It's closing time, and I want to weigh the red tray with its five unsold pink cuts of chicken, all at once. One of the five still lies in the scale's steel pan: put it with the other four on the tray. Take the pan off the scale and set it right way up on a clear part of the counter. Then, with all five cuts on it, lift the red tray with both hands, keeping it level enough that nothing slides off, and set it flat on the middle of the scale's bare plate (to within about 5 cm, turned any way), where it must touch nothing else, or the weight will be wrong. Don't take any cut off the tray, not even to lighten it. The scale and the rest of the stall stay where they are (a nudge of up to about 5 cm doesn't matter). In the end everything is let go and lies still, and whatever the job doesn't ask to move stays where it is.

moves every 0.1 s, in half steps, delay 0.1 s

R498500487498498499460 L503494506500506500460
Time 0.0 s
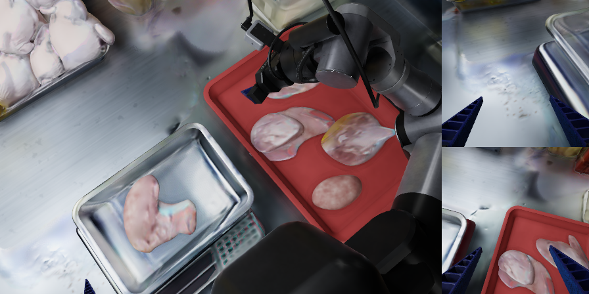C571 R517697360454583533559501581104e598669318 L411730248473559576594498535103e463701142

R495500476499494497460 L507486511499512502460
R494500471499492497460 L505482512500512504460
R496500475498494496472e515468497 L503486511501510503460
R496500475498494496485e517460498 L505486512502510501460
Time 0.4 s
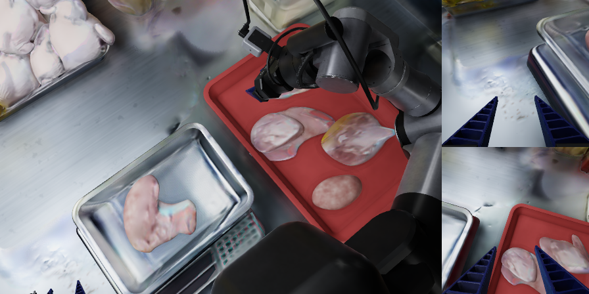C571 R516697355454584529555501583050e599668319 L413727250479559578596499527041e459699142

R498500476500494496495 L505484512501512503460
R494502471499492497500 L505484512499512502474
R494502471498492496500 L504484514499512502492
R496502475498494496500e507476500 L503486511501510503500
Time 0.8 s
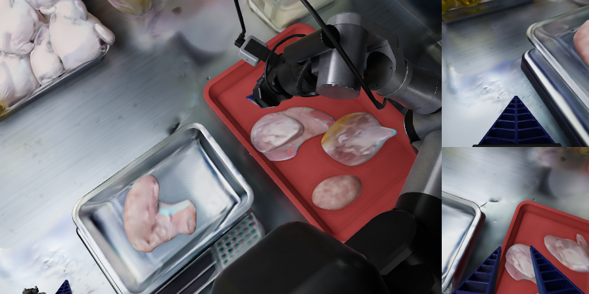C571 R515698350455585527551500586045e600663318 L415724253485559579598500518000e454698143

R496500475499494497500e508474498 L503488511501510503500
R498500476499494497500 L505486512501512503500
R494502471498492496500 L505484512501512503500
R495502469498492496500 L505486512499512502500
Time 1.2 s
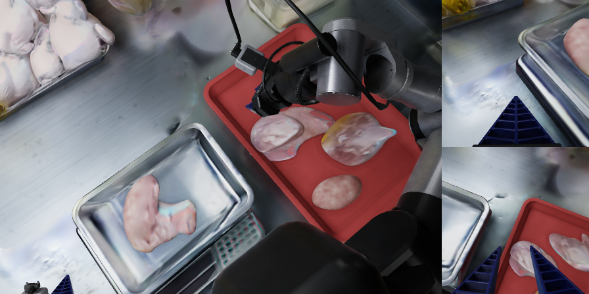C571 R515698345455586524547500588045e601660319 L416721255491559580599501510000e450696144

R495500474499494497500e502482501 L503488511499510502500
R494502475499494497500e502478501 L503488511501510503500
R495500474498492496500 L506488513501512503500
R494502471498492496500 L506488513499512502500
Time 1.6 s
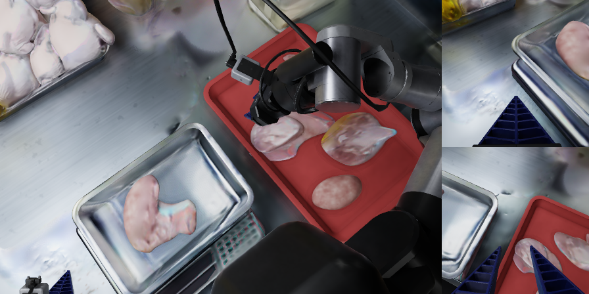C571 R513698339456588520543501590045e600658319 L417719258497559581600503502000e446694145

R494502471498492496500 L506490513499512502500
R495502474498494496500 L506492510499510502500
R494502475499494497500e496484502 L507492511499510502500
R491502472499492497500e496480502 L509490512501512503500
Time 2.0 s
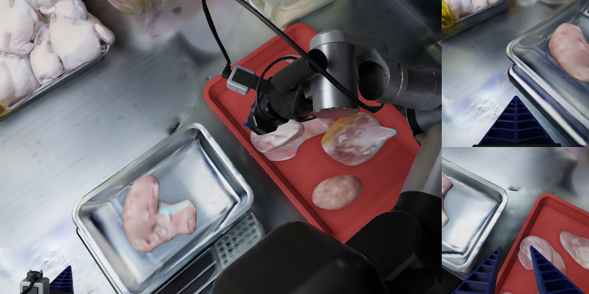C571 R512698334457589517539501592045e598657320 L419717260502559581600504494000e442693147

R493502473498492496500 L508490514502512501500
R491502472498492496500 L506490513500512500500
R494502475498494496500 L506492510499510502500
R494502475499494497500 L506492510499510502500
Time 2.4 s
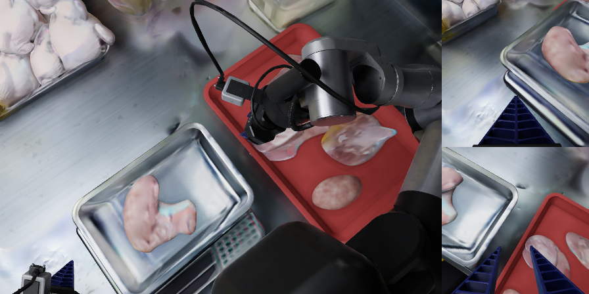C571 R510698328459590514534501594045e596655321 L420715262508559580599505486000e438691150

R492502474499492497500e491486504 L509492512499512502500
R489504471498492496500e488484505 L508490514499512502500
R491502472498492496500 L508490514499512502500
R492502474498494496500 L505492512502510501500
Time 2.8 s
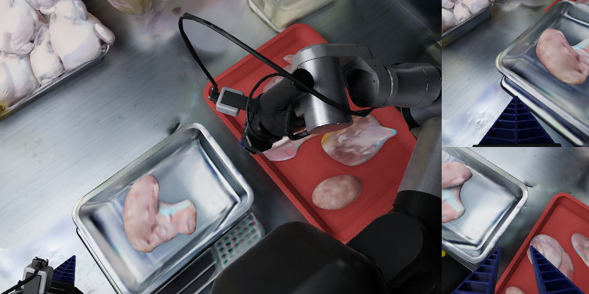C571 R508698323460591510529502596045e593654322 L422713265514560579597506478000e434690152

R493504477498494496500 L506494510502510501500
R489504475498492496500 L507494511499512502500
R488504472498492496500e483488506 L508492514499514502500
R487504471499492497500e485484505 L508492514499512502500
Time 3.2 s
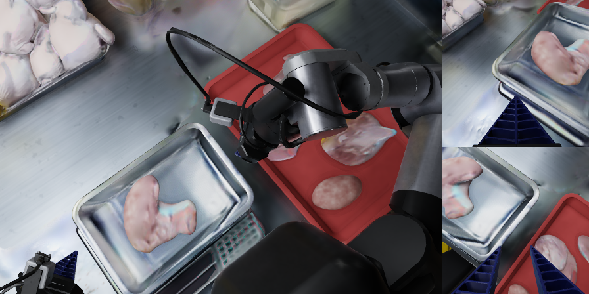C571 R506699318462592507525503597045e589654324 L423711267520559578595507470000e431689156

R492504479499494497500 L506496513499510502500
R491504476498492496500 L507494511499510502500
R489504475498492496500 L507494511500512500500
R485504475498492496500 L508494514502512501500
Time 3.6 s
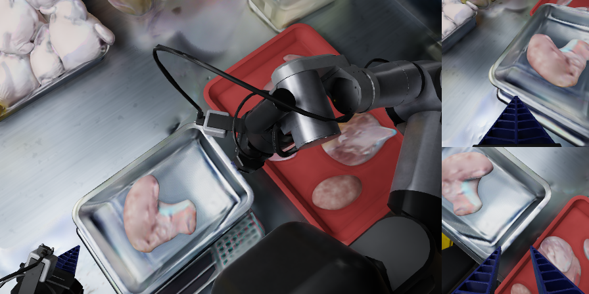C571 R504700313463593504520503598045e586652325 L425710270526560576592508462000e427687159

R486504473498492496500e479486504 L507494516499512502500
R490504478498494496500e487480502 L507496511499510502500
R491504483499494497500 L506494513501510503500
R487504479499494497500 L509496512499512502500
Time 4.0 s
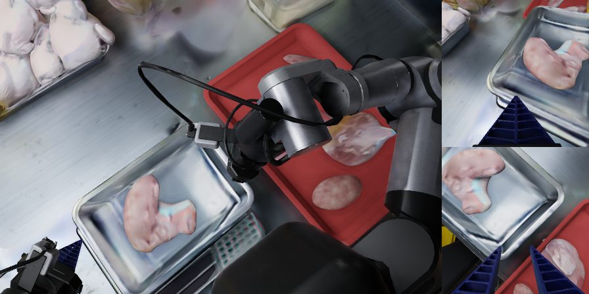C571 R502701308465594501515504599045e581651326 L427709272531560574589509455000e424686163

R485504475498494496500 L508494514499512502500
R484504477498492496500 L508496514500512500500
R488504481498494496500e480488502 L507496511500510500500
R488506481498494496500e483484502 L507498511501510503500
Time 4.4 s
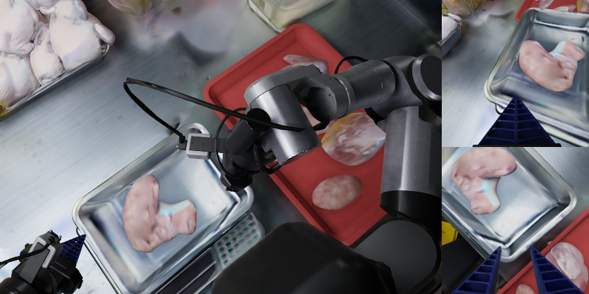C571 R499701303468595498510506599045e575651327 L428708275536561571585510448000e422686168

R486506480499494497500 L508498514501512503500
R484506477498492496500 L510496515500514500500
R484506477498492496500 L510496515500512500500
R486504480499494497500 L506496513499510502500
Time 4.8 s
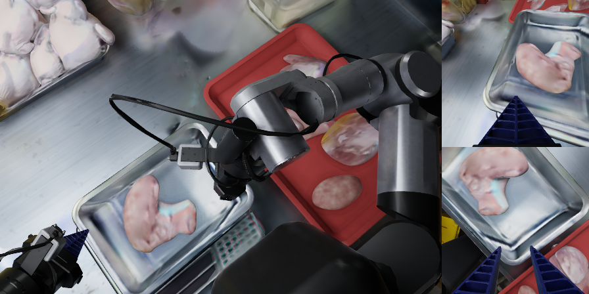C571 R495702299470595495505507600045e570650327 L430707277541561568580511441000e420685173

R487504483499494497500 L507498511499510502500
R486506485498494496500e479486500 L509498512500510500500
R487506483498494496500e482484499 L509500512500510500500
R488504486 L507498511502510501500
